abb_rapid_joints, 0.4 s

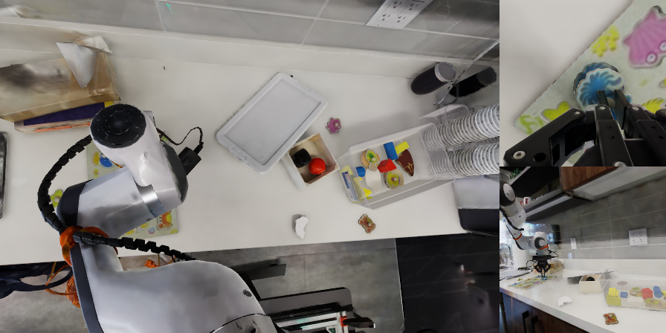R joints 33 31 -4 -103 9 136 -27, 564 359 41, -1 9 -100, -78 63 6, 11. Camera 454 200 700, 16 -17 -97, -4 -99 17
MoveAbsJ [33.2,31.5,-3.8,-103.0,8.9,136.0,-26.9], vmax, fine, tool0;
g_MoveTo 11.3;

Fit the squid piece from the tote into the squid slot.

MoveAbsJ [33.0,32.7,-3.6,-103.0,9.5,136.7,-27.5], vmax, fine, tool0;
g_MoveTo 0.0;
